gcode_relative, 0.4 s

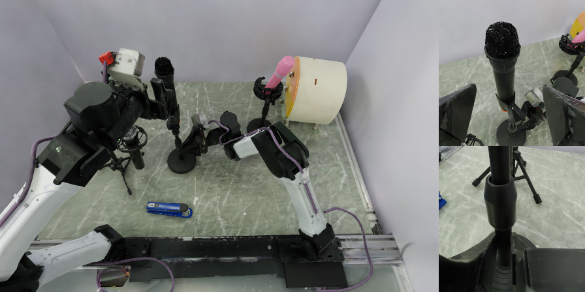R 330 117 82, -26 97 1, 97 26 1, 16. L 303 142 415, 94 -33 -9, -33 -94 3, 76. Camera -124 6 855, 52 -3 -85, -2 -100 2

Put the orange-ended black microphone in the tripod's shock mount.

T1 G91 G1 X0.0 Y0.0 Z0.0 A0.0 B0.0 C0.0 S0.0
T2 G91 G1 X4.2 Y3.5 Z12.2 A0.0 B0.7 C-1.3 S75.6
